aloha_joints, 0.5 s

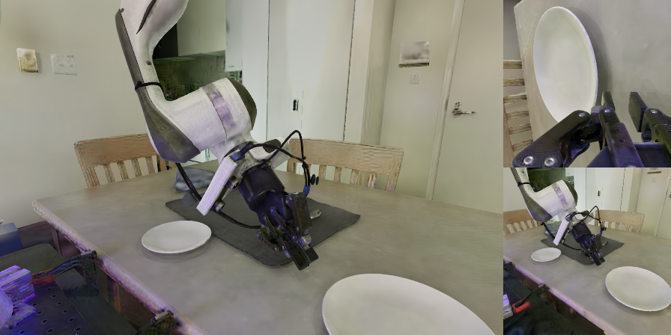R joints 39 38 -46 -140 -53 149 55, 398 -222 44, -15 -76 -63, 9 62 -78, 22. Camera 30 -423 296, 74 63 -24, 65 -76 0
[0.681, 0.655, -0.808, -2.441, -0.924, 2.599, 0.968, 0.25]

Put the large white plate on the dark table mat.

[0.682, 0.689, -0.821, -2.427, -0.952, 2.616, 1.004, 0.25]
